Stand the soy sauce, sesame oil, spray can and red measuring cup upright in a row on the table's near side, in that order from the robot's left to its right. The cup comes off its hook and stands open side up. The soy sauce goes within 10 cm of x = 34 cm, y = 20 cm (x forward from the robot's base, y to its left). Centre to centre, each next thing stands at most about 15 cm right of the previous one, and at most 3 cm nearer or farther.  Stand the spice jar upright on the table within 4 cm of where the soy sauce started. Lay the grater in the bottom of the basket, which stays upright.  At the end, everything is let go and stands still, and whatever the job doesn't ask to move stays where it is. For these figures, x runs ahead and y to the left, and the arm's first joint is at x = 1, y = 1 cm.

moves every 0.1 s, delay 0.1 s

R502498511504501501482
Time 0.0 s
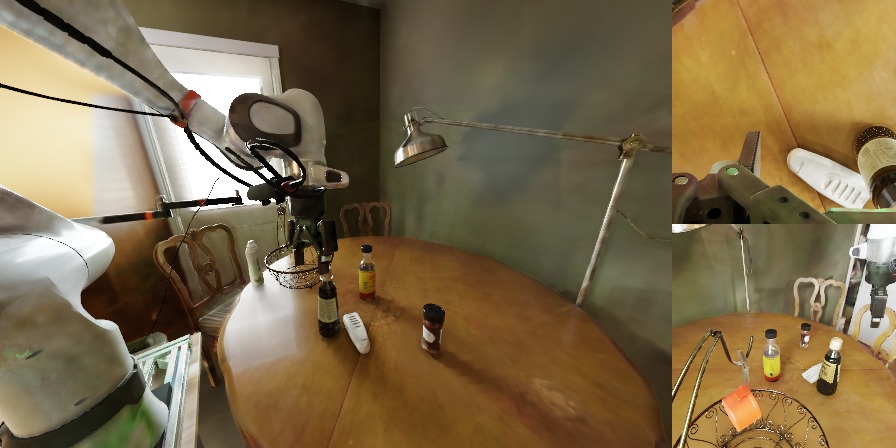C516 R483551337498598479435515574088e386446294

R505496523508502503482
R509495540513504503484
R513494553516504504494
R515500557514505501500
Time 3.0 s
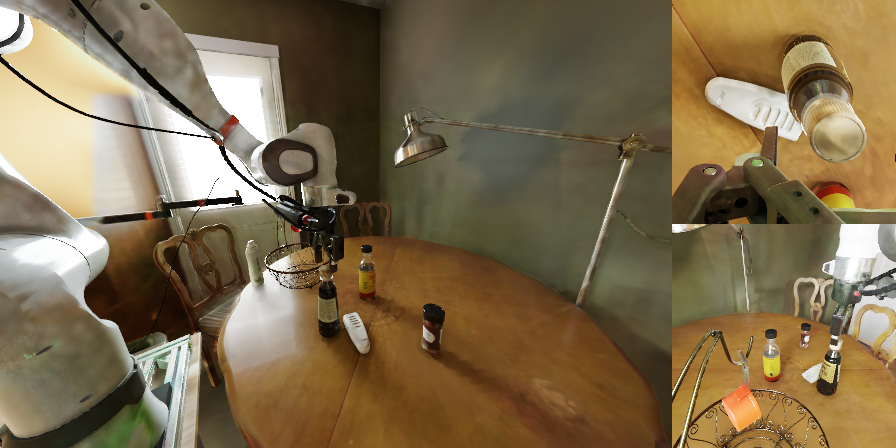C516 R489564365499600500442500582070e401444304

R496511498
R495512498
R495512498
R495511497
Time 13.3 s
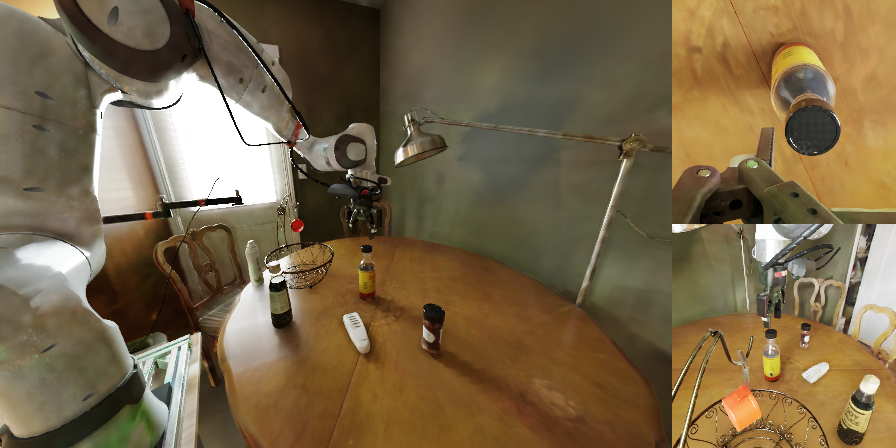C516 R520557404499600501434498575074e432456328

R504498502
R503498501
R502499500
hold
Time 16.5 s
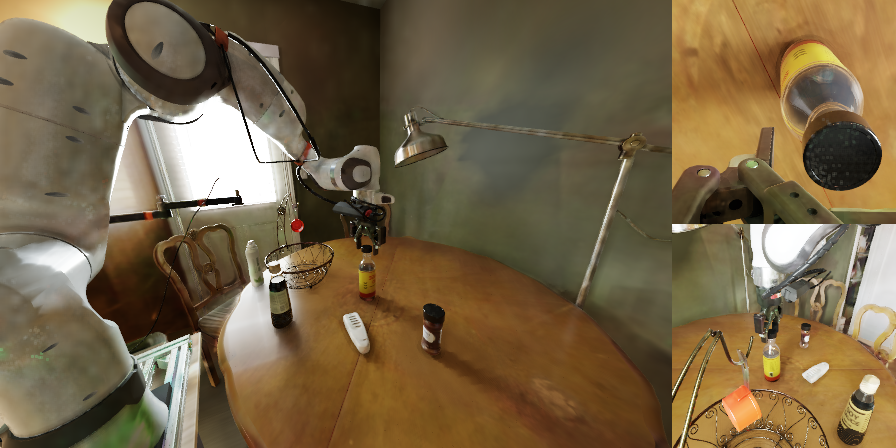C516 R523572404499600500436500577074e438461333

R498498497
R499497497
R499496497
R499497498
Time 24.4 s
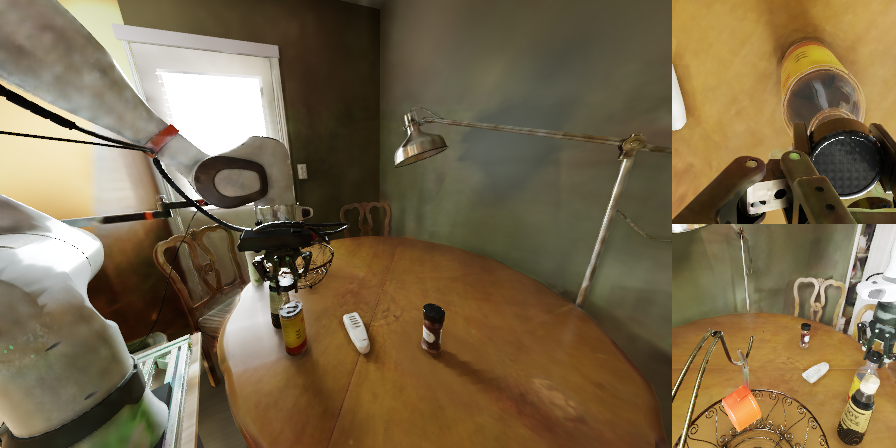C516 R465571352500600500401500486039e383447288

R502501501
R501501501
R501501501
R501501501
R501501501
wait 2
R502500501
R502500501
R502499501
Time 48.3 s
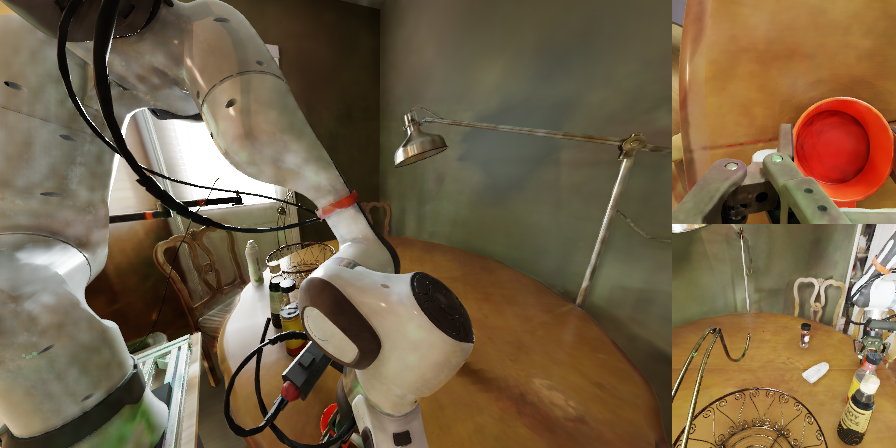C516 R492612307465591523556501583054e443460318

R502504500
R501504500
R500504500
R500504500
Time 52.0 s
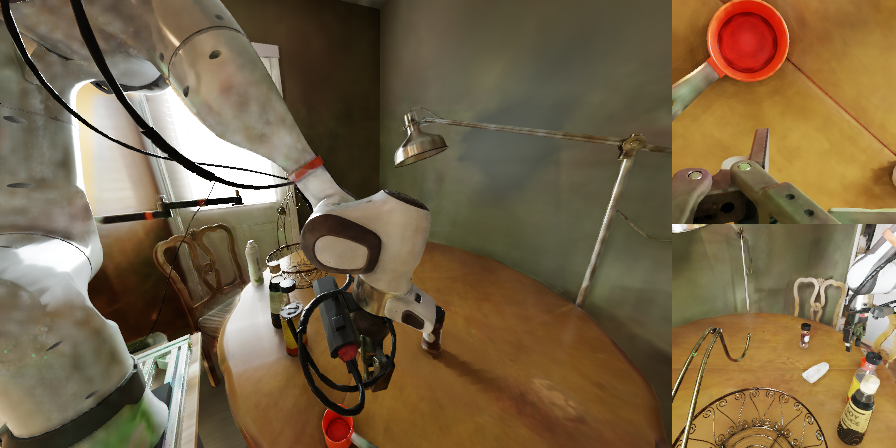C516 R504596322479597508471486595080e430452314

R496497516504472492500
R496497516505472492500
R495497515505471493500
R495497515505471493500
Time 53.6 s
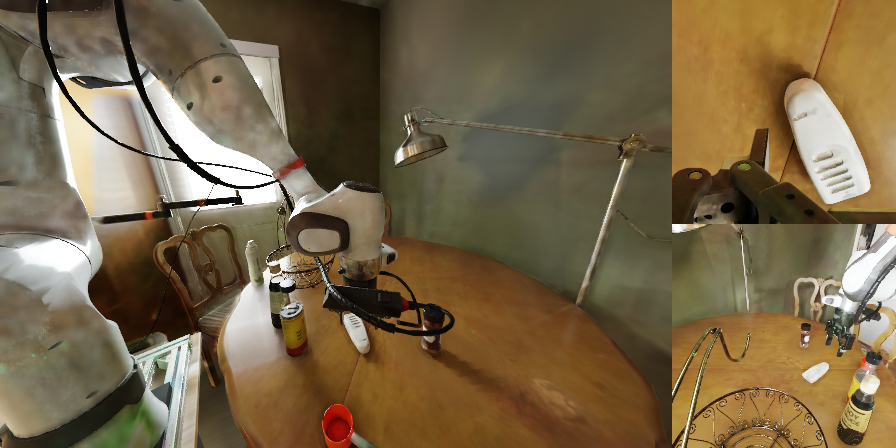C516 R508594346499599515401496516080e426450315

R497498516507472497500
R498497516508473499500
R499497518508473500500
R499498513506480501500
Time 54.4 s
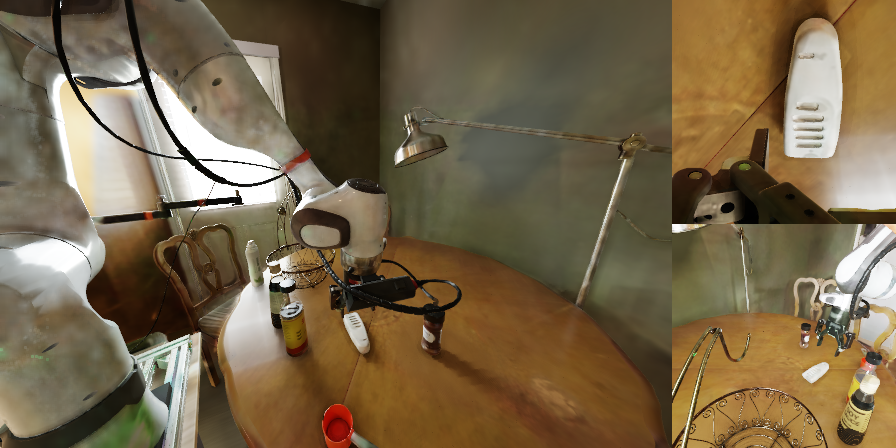C516 R508592354496597525402502478080e426450316

R498504501501497502500
R499504501501498502500
R500503500
hold
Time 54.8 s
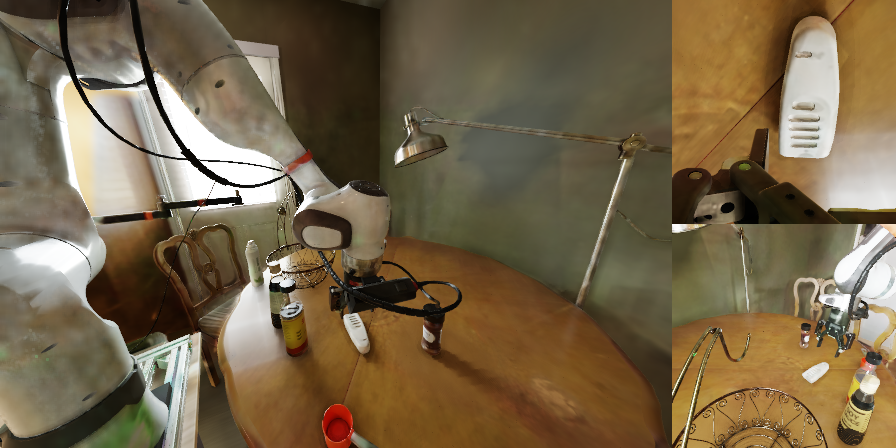C516 R507592354494597525403500476080e427451316

hold
hold
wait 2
R501511503
R502522506
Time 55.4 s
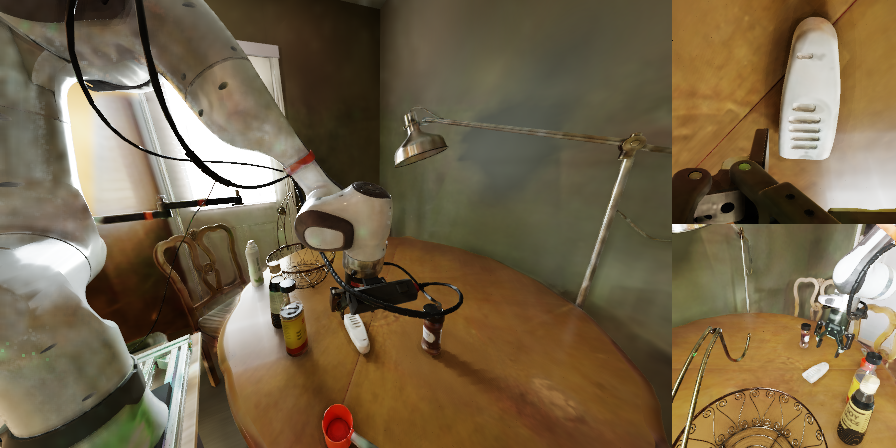C516 R508593354493596526403500476080e428451317

R503535508
R506541507
R508541506
R509530503497500498500
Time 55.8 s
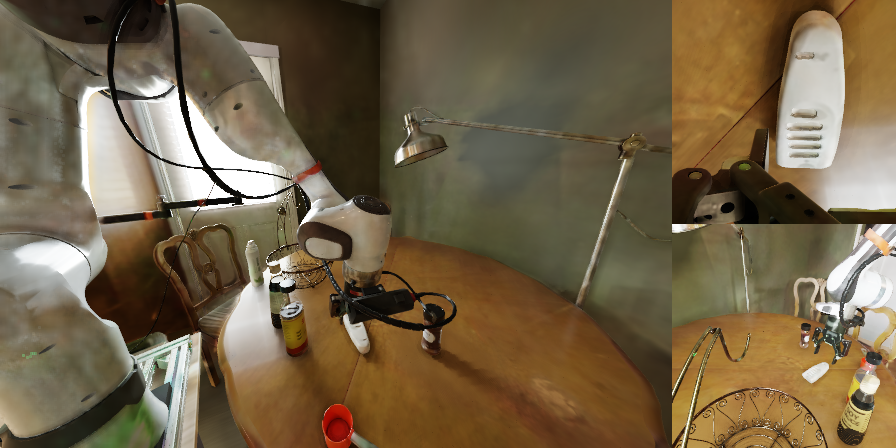C516 R507601357492596527403499476080e432454321

R508524502498500498500
R508519502
R506516502
R506515501499500497500
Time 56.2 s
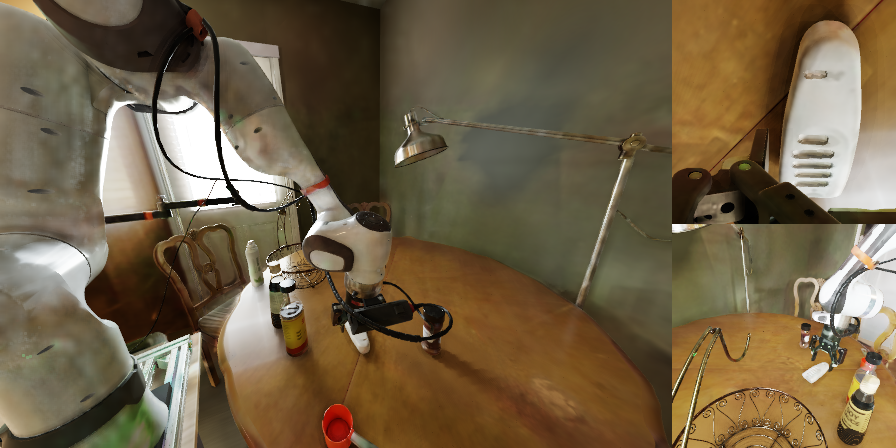C516 R507608358491596526403498475080e438458325

R505512500498500497500
R505511499498500497500
R505510499498501497500
R505510499
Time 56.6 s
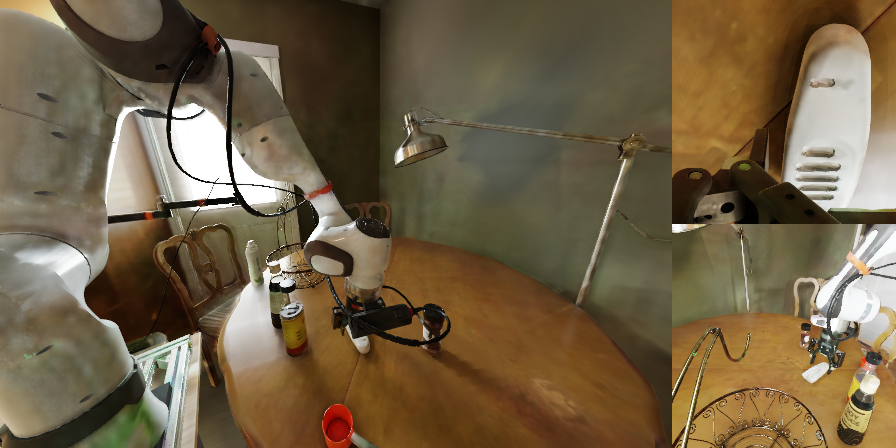C516 R507611359491596526403498475080e440460326

R504511499
R504509499
R504507498
R505504497
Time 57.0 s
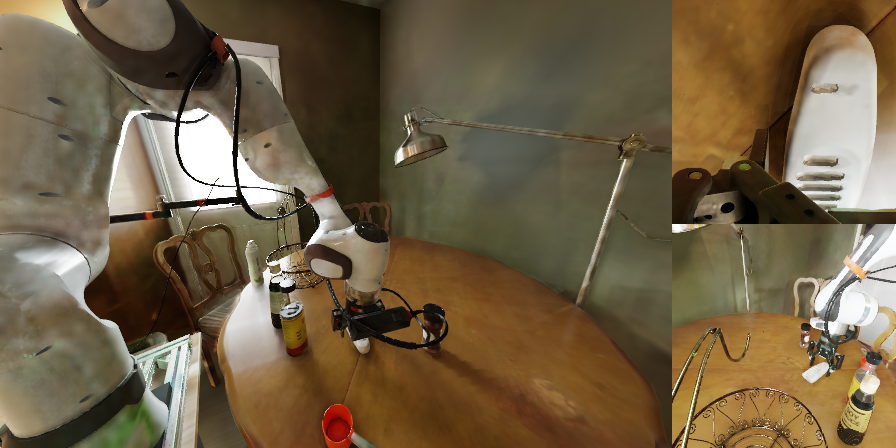C516 R507614360492596526403498476080e441461327

R505502497
R505501497
R505501497
R503502497
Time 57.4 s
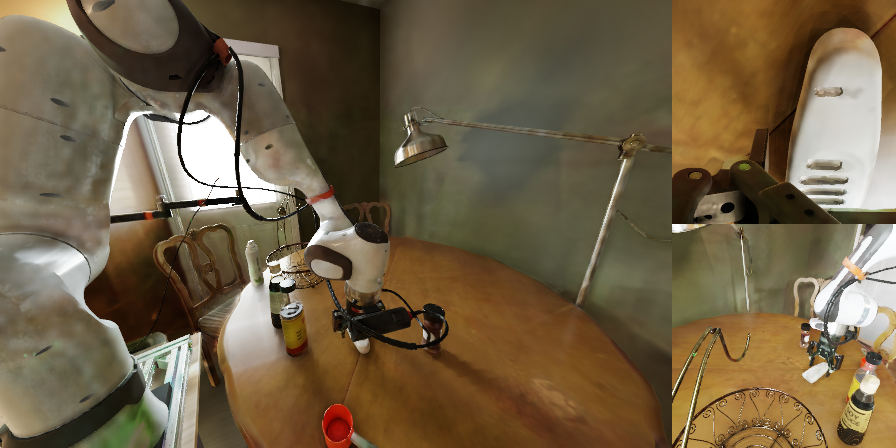C516 R508614360492596526403499476080e441462328

R501502498
R500501498
hold
hold
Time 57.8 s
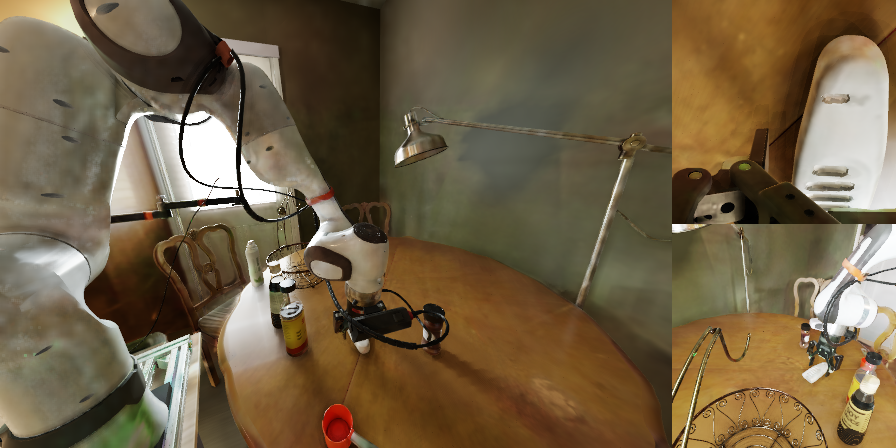C516 R509615359494597525403500476080e442462328

hold
hold
R499499500500500500460
R499499500500500500460
R499499500500499500460
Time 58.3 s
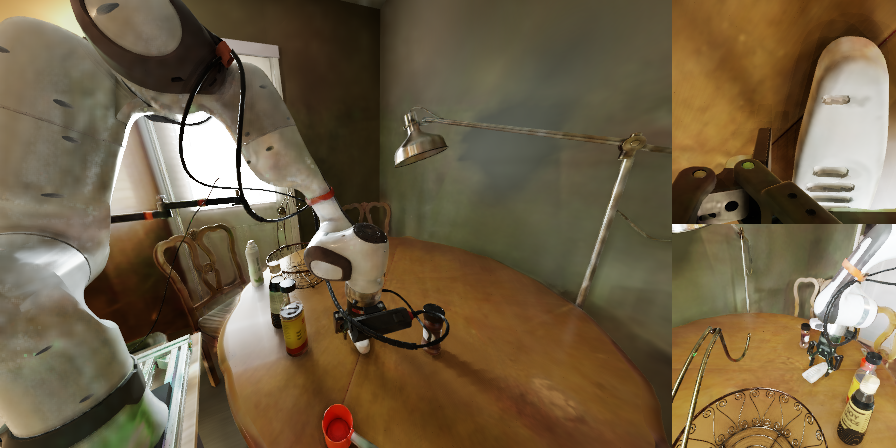C516 R509615359494597525403500476072e442462328

R499499500500499500460
R499499500500500500460
R499499500500500501460
R498500500500500501460
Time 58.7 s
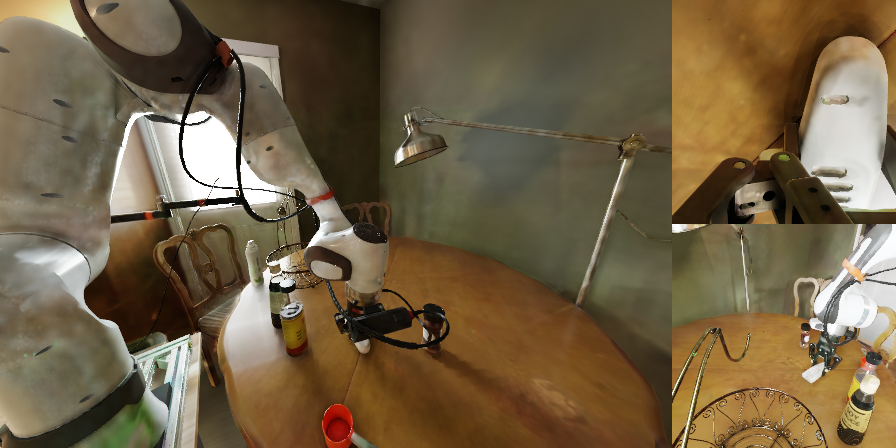C516 R509615359494597525403500476048e442462328

R498500500500500501460
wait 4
R498486500
R498472501
R492454509500504500490
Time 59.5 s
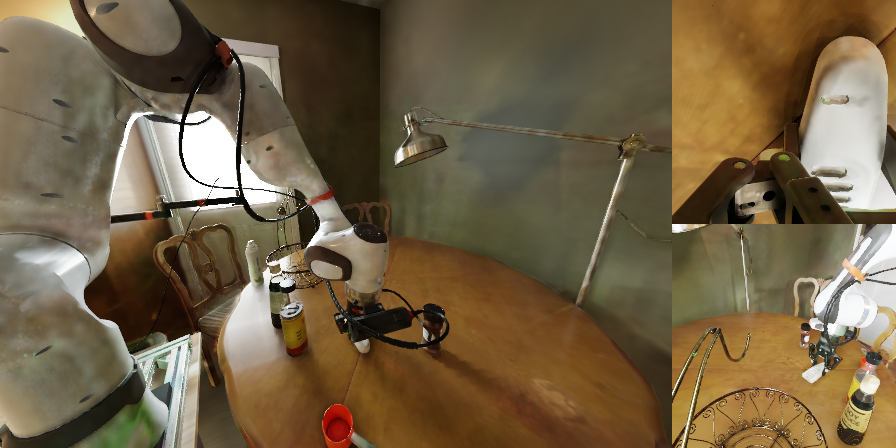C516 R508614360493597525403500475048e441461327

R487439517501507500490
R474434531501512500490
R464434541501515500490
R455441546500517500490
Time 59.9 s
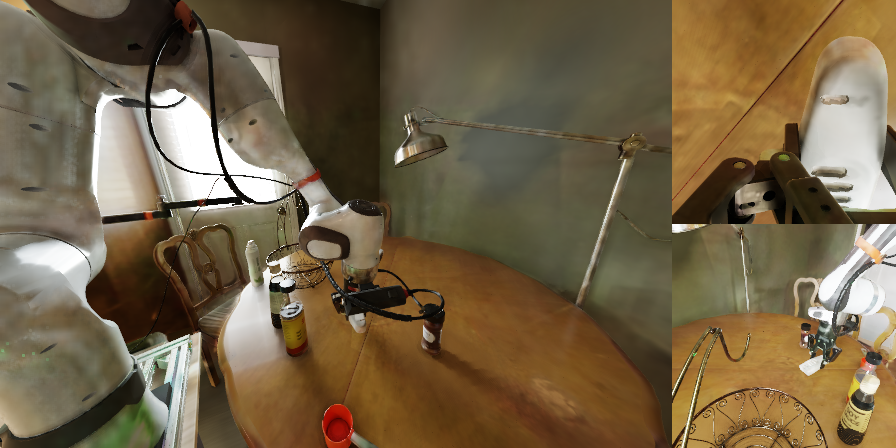C516 R506600366495597525402500482048e432455323

R450448547500517500490
R452459539500516500490
R457469532500514499490
R462476527500513498490
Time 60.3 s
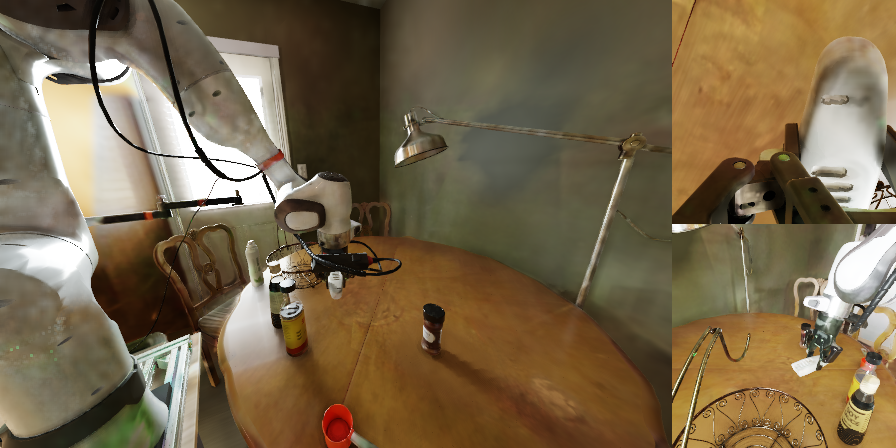C516 R492586381497597526400498497048e419448318

R474483518500510498490
R473486518500509498490
R471487519500510498490
R466487522500511497490
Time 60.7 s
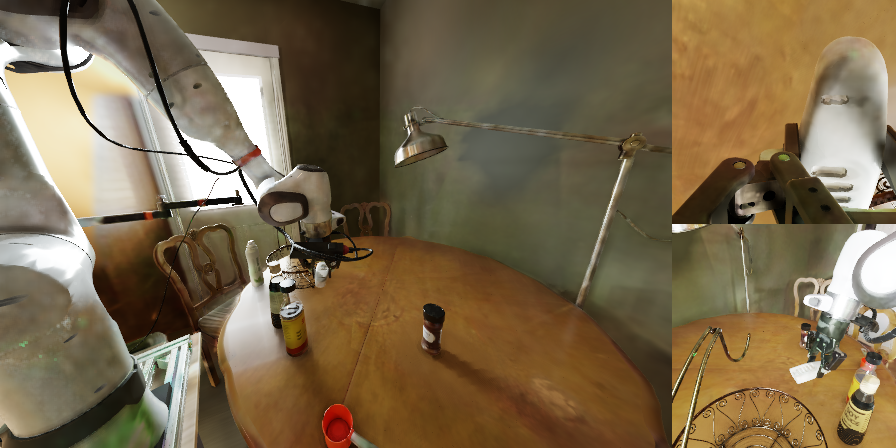C516 R483582387499597525400498506048e412446314

R471488519501509497490
R468489520501509497490
R467489520501510498490
R463489522501511498490
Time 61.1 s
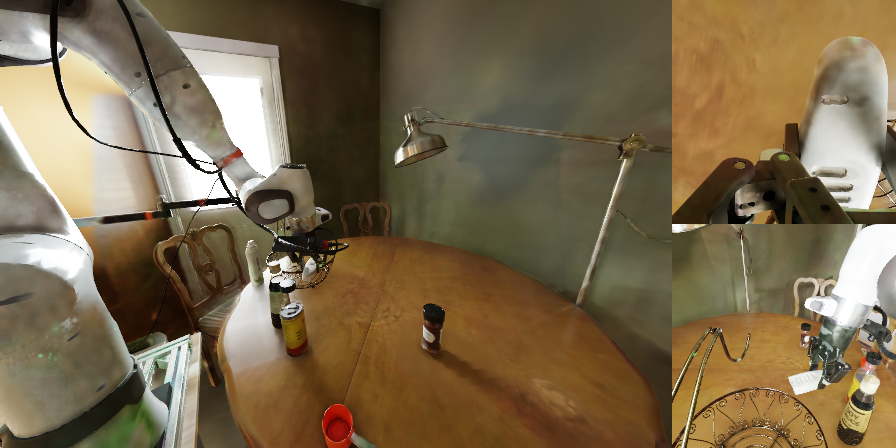C516 R473580394502597524401498515048e408445312

R470490518502509498490
R468490519502509498490
R467489520502510498490
R463489523501511498490
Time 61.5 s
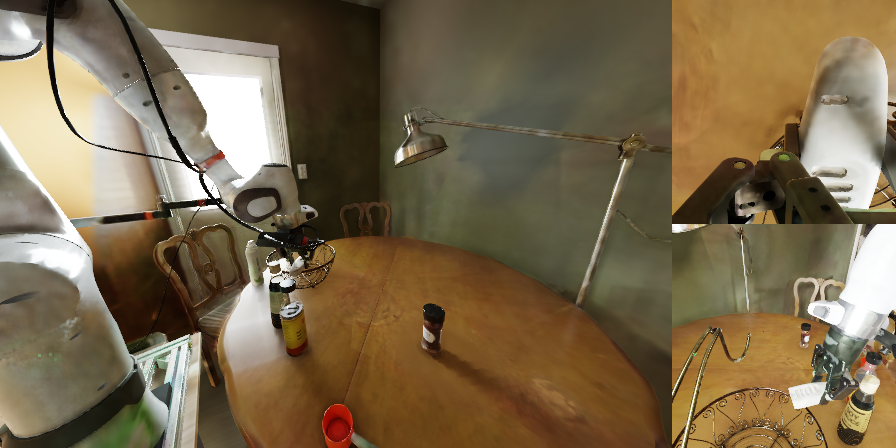C516 R462579399504597524403498523048e404445311

R470490519501509498490
R471491523502509498490
R473492528502510498490
R475492530502510498490
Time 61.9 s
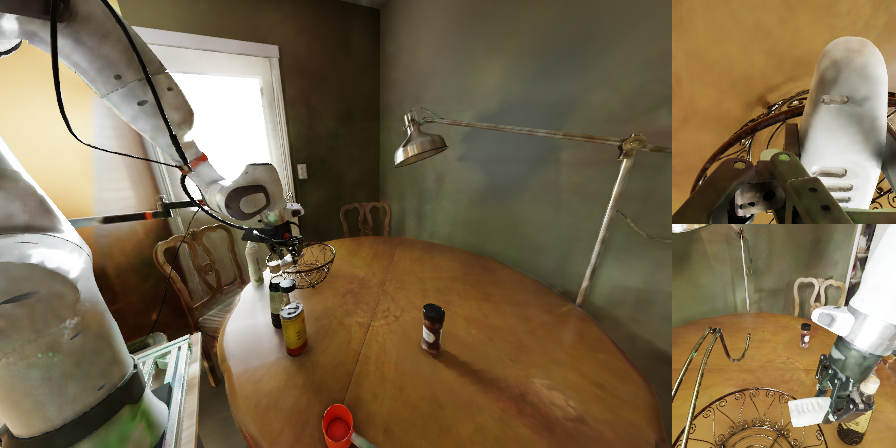C516 R452577405507597523405499531048e401445311

R486496538502508499490
R499498546502505499490
R508501542502503500490
R516508546
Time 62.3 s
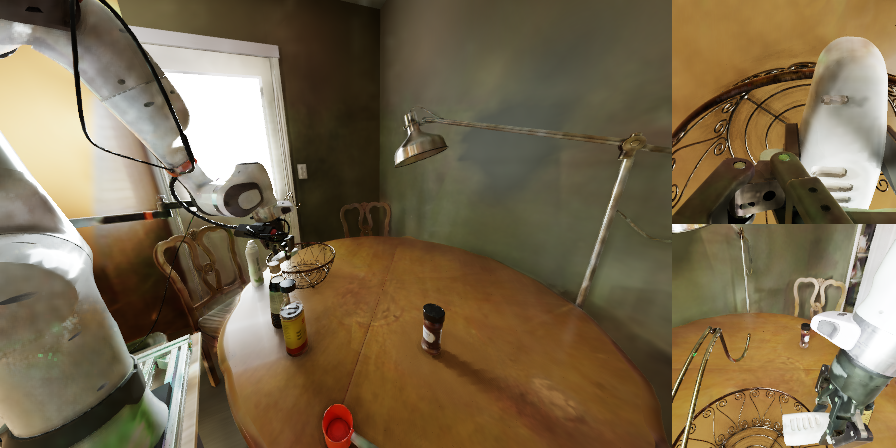C516 R445576412510597523407501537048e400445313

R520514549
R517513542
R513521538
R511529533
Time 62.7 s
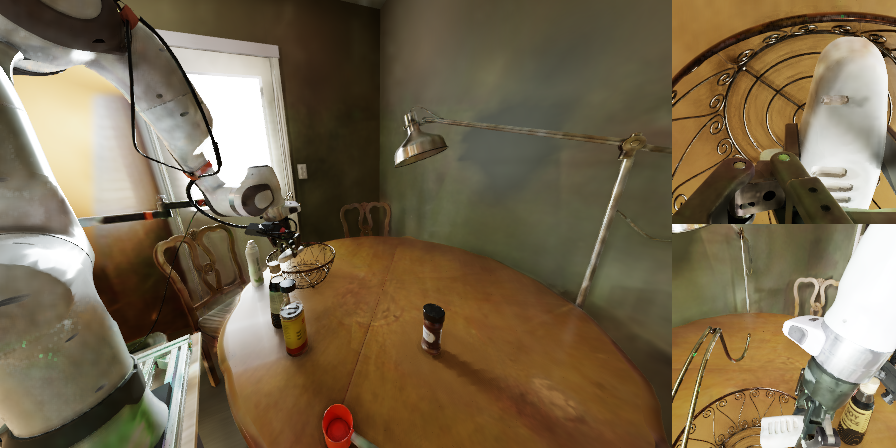C516 R450579422510597523407501538048e408447322

R509536529
R509540527
R510543526
R509543526
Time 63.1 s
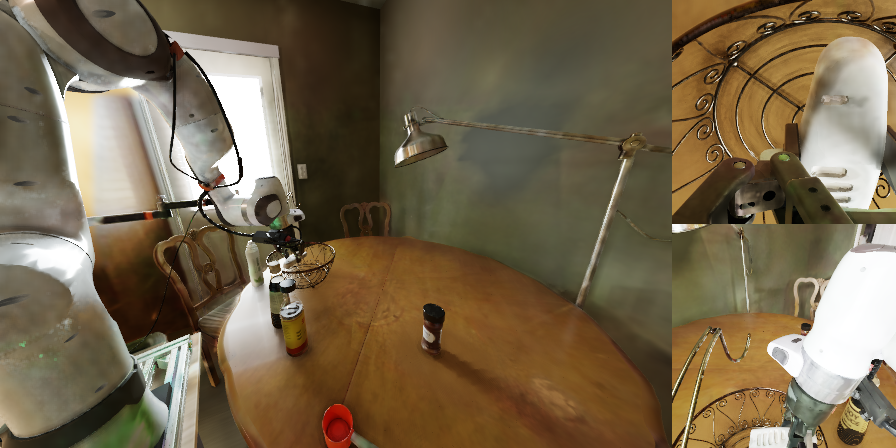C516 R452588427509597523407500538048e415451330

R508543526
R507540525
R507532522
R507527521
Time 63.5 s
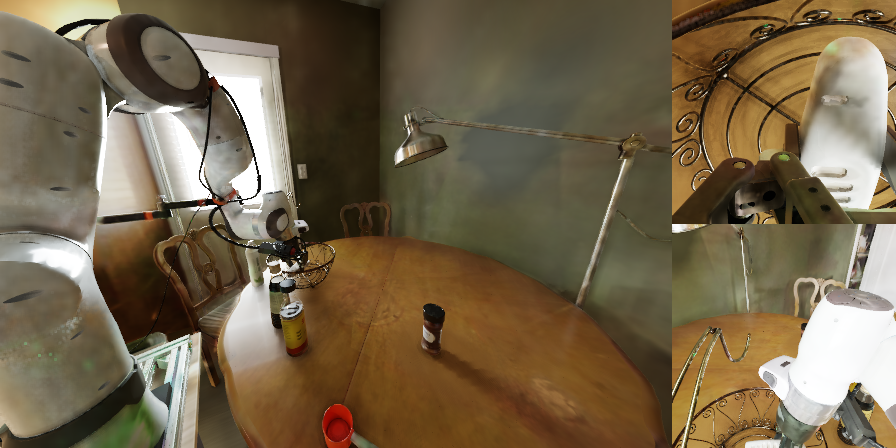C516 R453600430509597523407499538048e422457339

R507522519
R506519518
R505517516
R504512514
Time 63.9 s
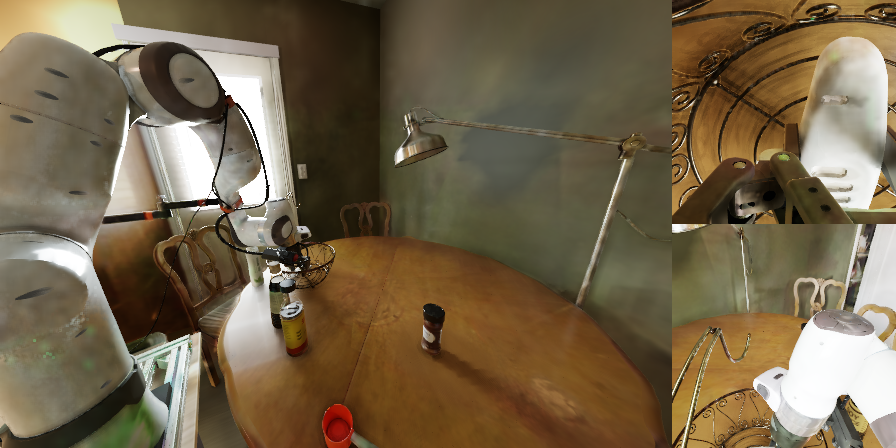C516 R454606433508597523407499538048e425461344

R504510513
R505510513
R505511513
R504509512
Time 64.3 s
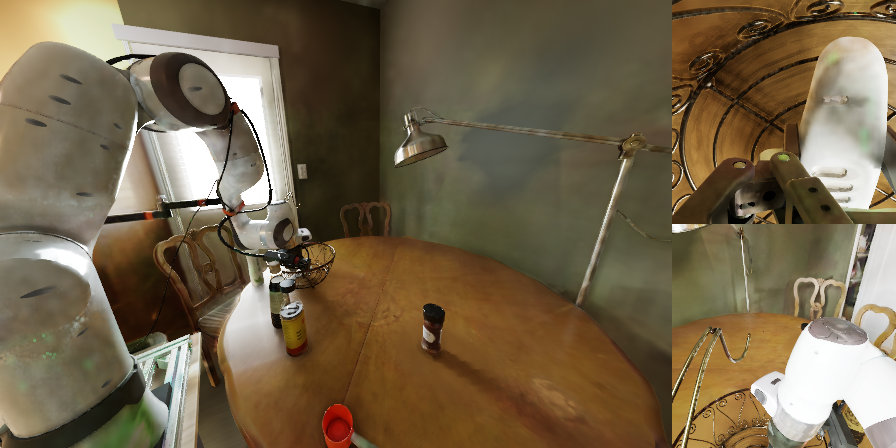C516 R454609434508597523407499538048e426463347

R504510512
R504510511
R504508511
R504506510
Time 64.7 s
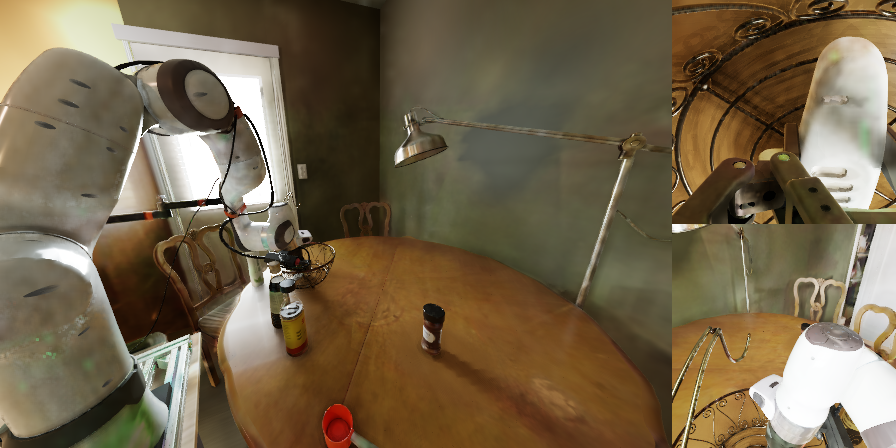C516 R454611435508597523407499538048e426465348

R504504510
R503503509
R503503509
R503503508
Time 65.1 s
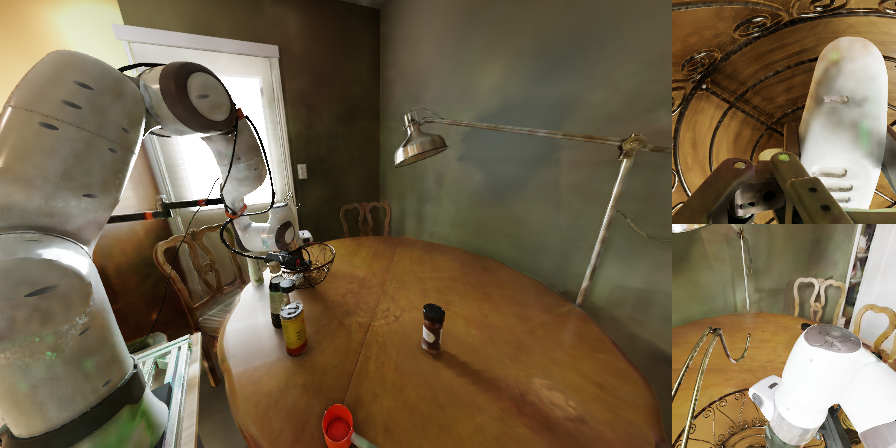C516 R455611435508597523408499538048e427465349

R502503508
R502503505
R501503503
R500503500
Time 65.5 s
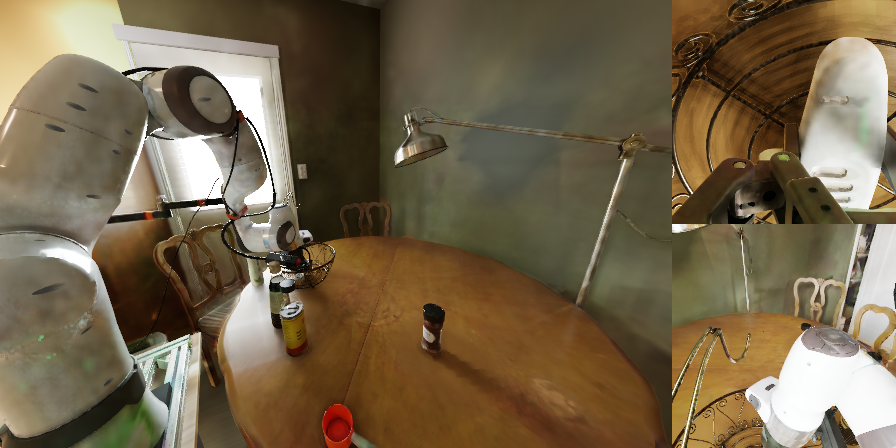C516 R455611437510597524408500538048e426466350

R500503499
R500503498
R500503498
R500503498499500500526
R500502498499500500526
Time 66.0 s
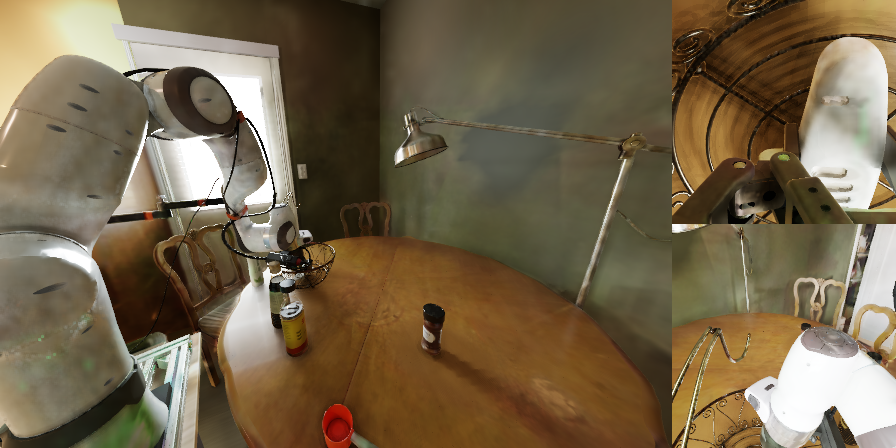C516 R455611437510597524408500539048e426466350

R500502498499500500526
R500501499500500500519
R500498501500500500510
R500496501
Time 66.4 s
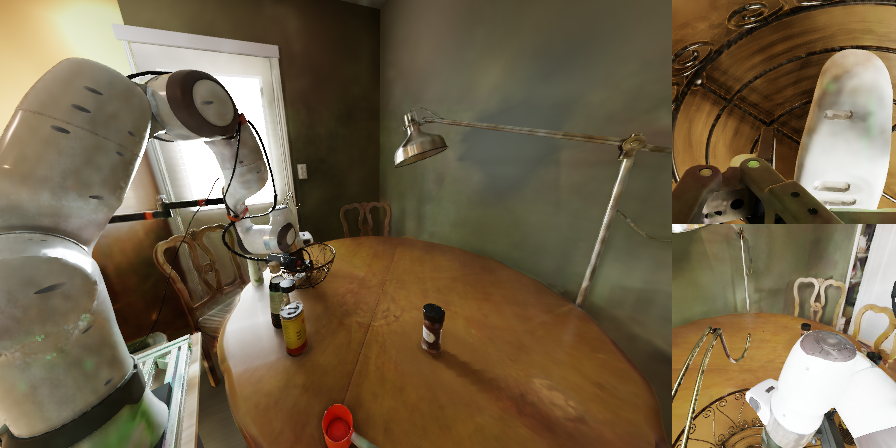C516 R455613437509597523408500539073e427467351

R500495501
R499496500
R499497499
R499497499
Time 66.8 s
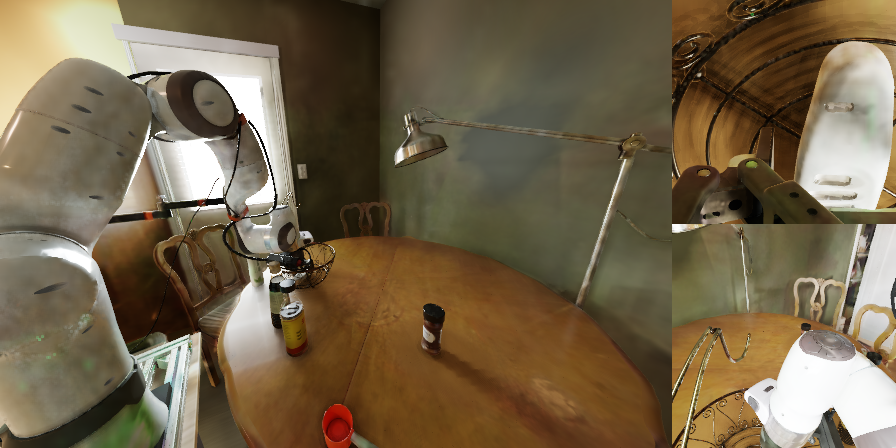C516 R456613437510597524408500539074e427467351

R499497498
R499497498
R499497498
R497485494
R495473489
R492457483
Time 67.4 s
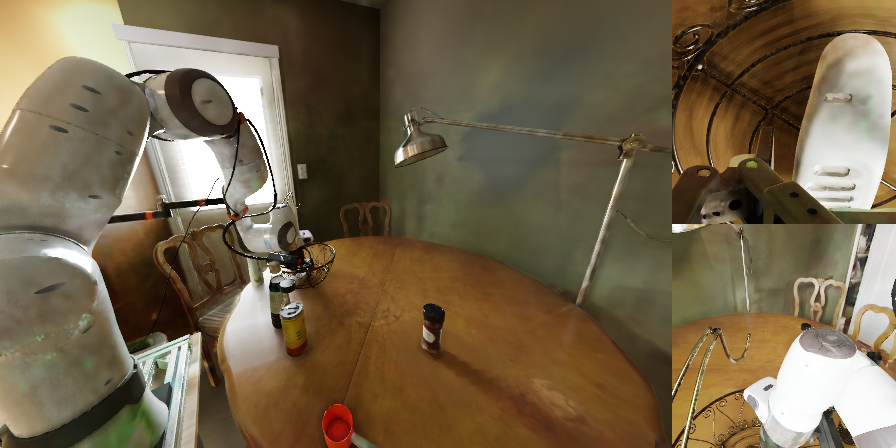C516 R456611438510596524408500538074e426466350

R491444476
R491437471
R490434468
R487438460
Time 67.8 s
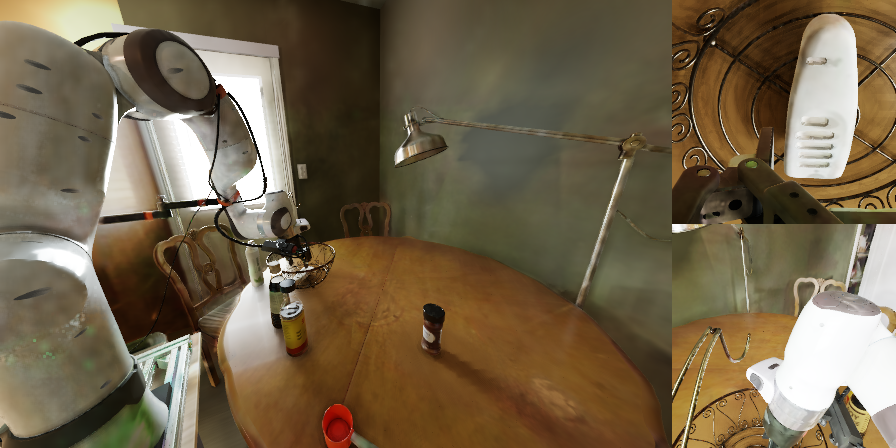C516 R454596435510596525408499540074e421458340

R483442453
R478452440
R474460429
R464463432499496499514
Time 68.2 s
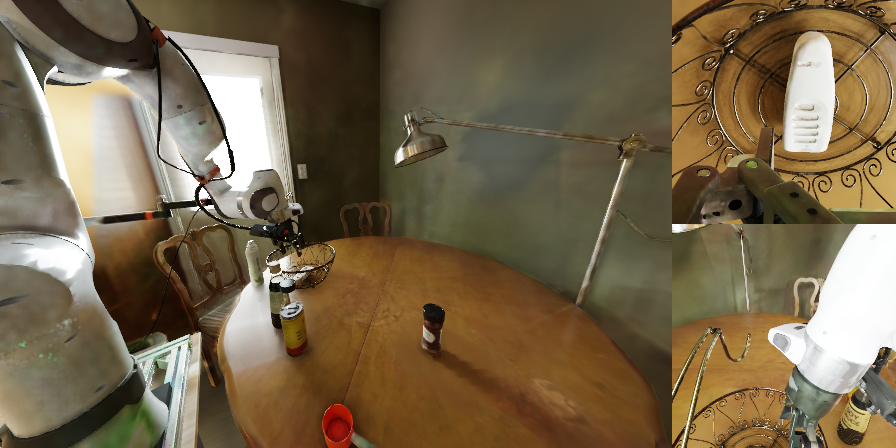C516 R449579425509597524408499540074e409448323

R455462440500494498514
R443461469501490498512
R436461494501486499500
R434466516501483499500
